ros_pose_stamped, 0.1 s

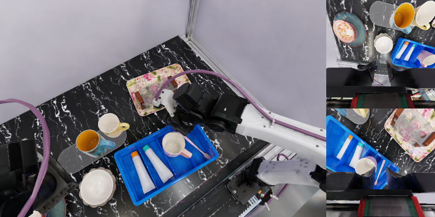R 306 -160 161, 49 29 -82, 53 -85 2, 33. L 300 210 255, 34 7 -94, 18 -98 -1, 36. Camera 153 2 757, 35 -24 -91, -56 -83 0
right_pose: {position: {x: 0.3055, y: -0.1598, z: 0.1609}, orientation: {x: -0.918, y: -0.265, z: -0.287, w: 0.074}}
right_gripper: {position: 0.0332}
left_pose: {position: {x: 0.3004, y: 0.2098, z: 0.2554}, orientation: {x: -0.980, y: -0.088, z: -0.177, w: 0.019}}
left_gripper: {position: 0.0363}

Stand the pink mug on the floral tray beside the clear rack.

right_pose: {position: {x: 0.2893, y: -0.1547, z: 0.1631}, orientation: {x: -0.913, y: -0.280, z: -0.285, w: 0.085}}
right_gripper: {position: 0.0338}
left_pose: {position: {x: 0.3003, y: 0.2098, z: 0.2555}, orientation: {x: -0.980, y: -0.088, z: -0.176, w: 0.019}}
